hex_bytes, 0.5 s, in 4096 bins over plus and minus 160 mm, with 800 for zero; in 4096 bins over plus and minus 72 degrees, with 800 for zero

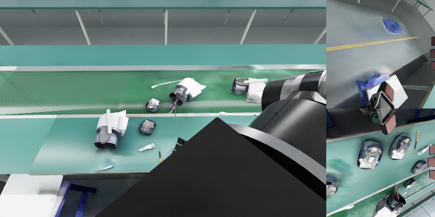R 182 796 281, -65 72 -23, -39 -6 92, 108, tips -34 87 164, 44 203 221, 38 228 196, 39 248 165. L -661 682 -72, -36 65 66, 86 -4 51, 117, tips -33 -92 163, 54 -218 212, 49 -244 186, 46 -262 154. Base. Head -40 52. Camera 908, 0 78 62, 100 -1 0

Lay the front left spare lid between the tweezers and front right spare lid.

7C833F62380F89F88502F7F37F78078FC84883490385883890C85A82F80480280380080080009F8008008008008008008008008008008008008027FE7FE800800
